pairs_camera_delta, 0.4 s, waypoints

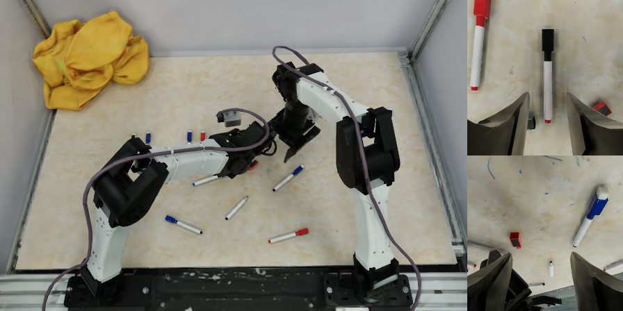R 123 -15 1040, -3 54 84, 70 62 -37, 60. L -5 6 1074, -10 -23 97, 98 -18 6, 36. Camera 975, -3 -48 -87

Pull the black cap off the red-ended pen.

R: position x=+0 y=+0 z=+0 grip=+1 | L: position x=+0 y=+11 z=+9 rotation rx=-0.9 ry=-0.7 rz=+0.8 grip=+1
